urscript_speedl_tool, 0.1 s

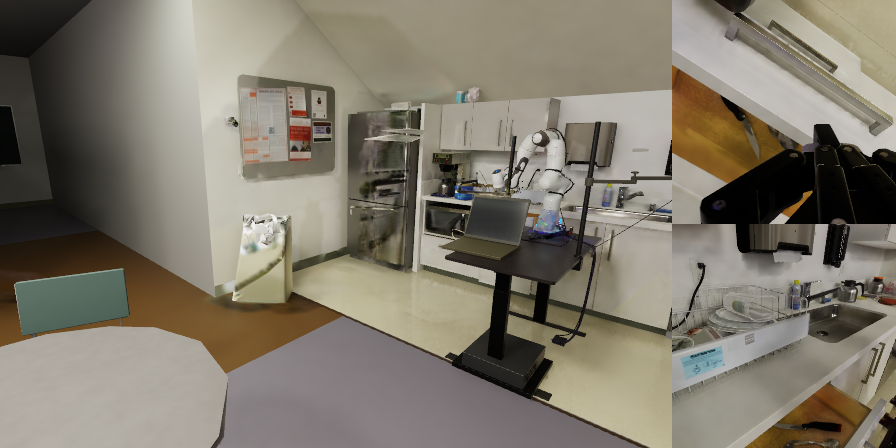R 1390 573 3069, 31 92 25, -94 26 24, 1. Camera 587, 0 23 97, 100 0 0

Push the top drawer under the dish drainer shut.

speedl(in_tool([0.091, 0.062, 0.176, 0.02, -0.53, 0.06]), a=5)
rq_move(255)
